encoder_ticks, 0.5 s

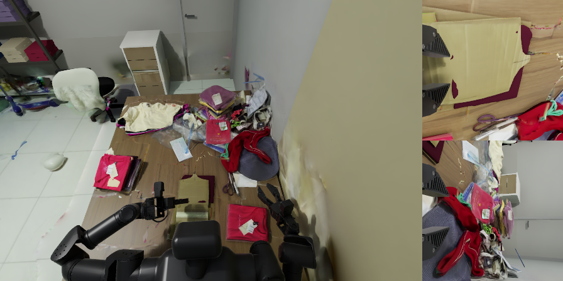R joints 32 -7 -54 -161 -39 53 32, 375 -335 222, 93 27 -24, 27 -96 -2, 45. L joints -31 73 -39 -137 133 28 48, 378 101 101, 38 -49 -78, -17 -87 46, 39. Camera -86 -61 1187, 64 -1 -77, -5 -100 -3
2407,1968,1438,221,1605,2656,2414,45,1696,2882,1599,491,3560,2369,2591,39

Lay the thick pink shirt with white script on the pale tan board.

2407,1968,1438,221,1605,2656,2414,44,1431,2586,1288,551,3657,2157,2722,38
